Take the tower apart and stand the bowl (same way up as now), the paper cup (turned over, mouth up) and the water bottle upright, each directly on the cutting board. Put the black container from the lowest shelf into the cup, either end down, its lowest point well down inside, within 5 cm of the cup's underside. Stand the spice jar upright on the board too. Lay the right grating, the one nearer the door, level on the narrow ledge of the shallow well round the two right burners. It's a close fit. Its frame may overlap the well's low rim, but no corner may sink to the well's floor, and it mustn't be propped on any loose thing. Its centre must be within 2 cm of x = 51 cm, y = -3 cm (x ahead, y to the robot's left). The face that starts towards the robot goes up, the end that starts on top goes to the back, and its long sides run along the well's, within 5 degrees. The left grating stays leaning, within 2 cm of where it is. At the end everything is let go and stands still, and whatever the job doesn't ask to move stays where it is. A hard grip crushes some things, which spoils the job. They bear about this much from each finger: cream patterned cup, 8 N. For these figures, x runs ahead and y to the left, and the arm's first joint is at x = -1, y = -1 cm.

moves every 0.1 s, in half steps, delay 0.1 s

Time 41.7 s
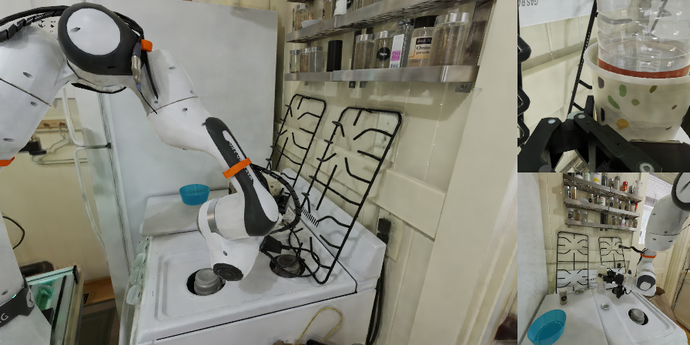C519 R514583443530484594405500530074e429492378

R500462502494502502500e456470507
R498436500
R498396500
R498362496
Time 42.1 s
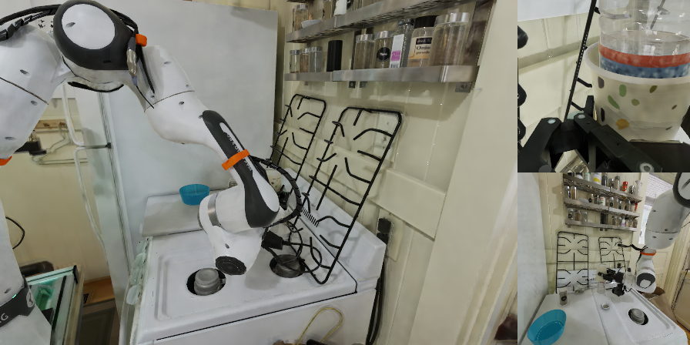C519 R515578444529486595404500529074e425489378

R494344492
R490336488
R486366486
R482400486
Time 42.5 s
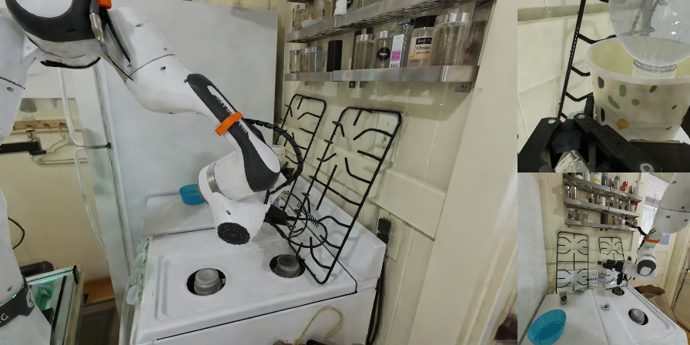C519 R516560445529486595404500530074e418480371

R480444488
R482476490
R484492492
R488498494
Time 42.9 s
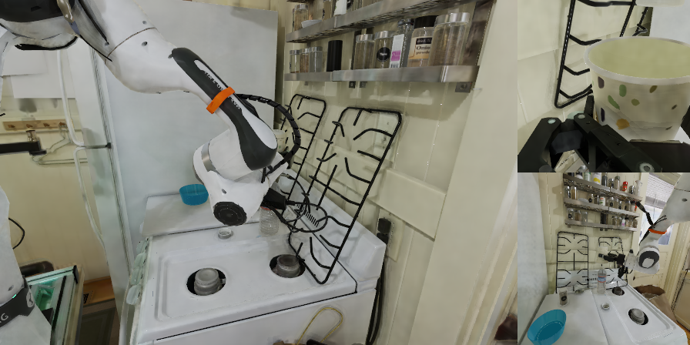C519 R515551444530486594405500531074e413474364

R490496494
R492492496
R492490496
R494490496
